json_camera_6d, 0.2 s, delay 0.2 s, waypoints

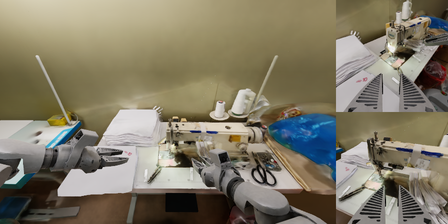R 136 220 619, -26 0 97, 95 -17 26, 33. L -197 190 584, 58 24 78, 68 39 -63, 45. Base. Camera 663, -1 -85 -53
{"right": {"position": [0.136, 0.220, 0.619], "rotation": [-0.167, -0.985, -0.044, 0.951, -0.173, 0.256], "gripper": 0.033}, "left": {"position": [-0.197, 0.190, 0.584], "rotation": [0.451, -0.890, -0.068, 0.675, 0.390, -0.626], "gripper": 0.045}, "base": [0.000, 0.000, 0.000]}

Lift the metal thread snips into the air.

{"right": {"position": [0.115, 0.231, 0.624], "rotation": [-0.163, -0.986, -0.036, 0.953, -0.167, 0.253], "gripper": 0.038}, "left": {"position": [-0.197, 0.190, 0.584], "rotation": [0.449, -0.891, -0.064, 0.678, 0.386, -0.625], "gripper": 0.045}, "base": [0.000, 0.000, 0.000]}
